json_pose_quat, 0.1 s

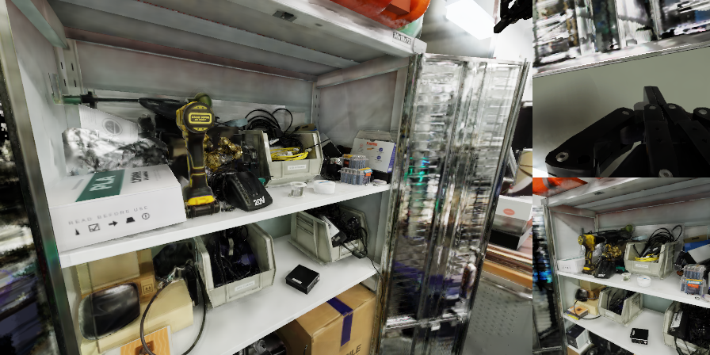R 540 -448 767, 76 -50 -43, 59 80 12, 0. Camera 265 396 490, 86 -46 -21, -47 -88 1
{"arm": {"position": [0.540, -0.448, 0.767], "rotation": [0.522, 0.296, 0.791, -0.118], "gripper": 0.000}}

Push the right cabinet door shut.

{"arm": {"position": [0.605, -0.477, 0.775], "rotation": [0.518, 0.261, 0.797, -0.169]}}
